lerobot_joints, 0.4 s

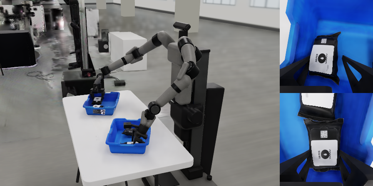R joints -41 42 -42 -58 -8 17 -63, 513 -365 36, 6 15 -99, 92 -39 -1, 65. L joints -47 58 -72 -74 71 20 -2, 464 369 30, 47 -7 -88, -26 -96 -6, 89. Camera 912 1701 854, -32 -88 -34, -94 34 0
{"right_j1.pos": -41.3, "right_j2.pos": 41.8, "right_j3.pos": -42.1, "right_j4.pos": -58.3, "right_j5.pos": -7.7, "right_j6.pos": 16.5, "right_j7.pos": -62.9, "right_grip.pos": 72, "left_j1.pos": -47.2, "left_j2.pos": 57.7, "left_j3.pos": -72.5, "left_j4.pos": -74.4, "left_j5.pos": 70.8, "left_j6.pos": 19.9, "left_j7.pos": -2.0, "left_grip.pos": 99}

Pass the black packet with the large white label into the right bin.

{"right_j1.pos": -40.2, "right_j2.pos": 40.8, "right_j3.pos": -41.3, "right_j4.pos": -57.1, "right_j5.pos": -8.5, "right_j6.pos": 15.4, "right_j7.pos": -62.5, "right_grip.pos": 87, "left_j1.pos": -46.3, "left_j2.pos": 56.9, "left_j3.pos": -72.0, "left_j4.pos": -73.5, "left_j5.pos": 70.6, "left_j6.pos": 19.1, "left_j7.pos": -2.3, "left_grip.pos": 84}
